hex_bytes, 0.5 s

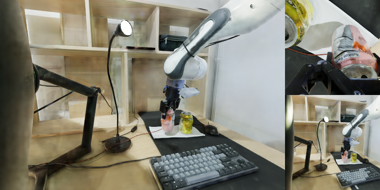R 138 222 642, -13 98 15, -74 1 -67, 67. Camera 339, 0 16 99, 100 0 0

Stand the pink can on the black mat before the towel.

8FF87D7BF7FF8078013DE
